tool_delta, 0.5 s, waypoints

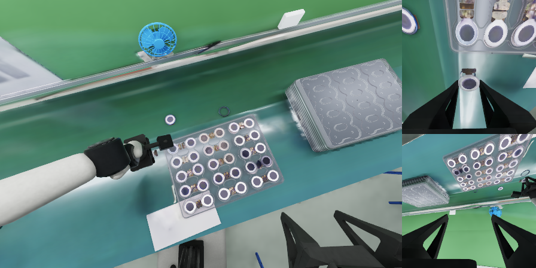R 184 268 -72, -3 83 56, -100 -2 -3, 90. L -194 535 64, -1 100 1, 35 1 -94, 41. Camera 589, 0 97 26, 100 0 0

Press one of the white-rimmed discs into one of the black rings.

L481495510499500501493
